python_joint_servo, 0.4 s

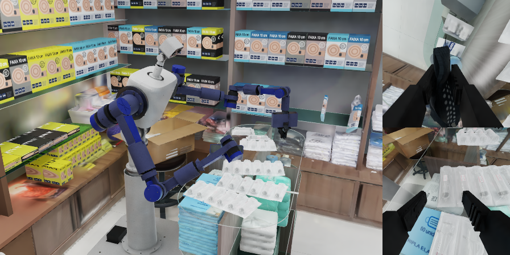R joints -34 74 70 -97 77 101 -57, 502 -92 90, -15 75 -64, 98 20 0, 45. L joints -11 67 -23 -48 -69 94 46, 722 470 25, 3 1 -100, -93 -37 -3, 18. Base. Camera 859 -1648 827, -31 89 -34, 94 33 0
right.servo_j([-0.586, 1.297, 1.218, -1.686, 1.352, 1.759, -0.999])
right.gripper.move(0.045)
left.servo_j([-0.194, 1.174, -0.397, -0.839, -1.200, 1.643, 0.803])
left.gripper.move(0.018)
base.move(0.000, 0.000, 0.000)

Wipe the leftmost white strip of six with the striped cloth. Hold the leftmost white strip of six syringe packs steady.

left.servo_j([-0.194, 1.180, -0.395, -0.834, -1.199, 1.638, 0.804])
left.gripper.move(0.072)
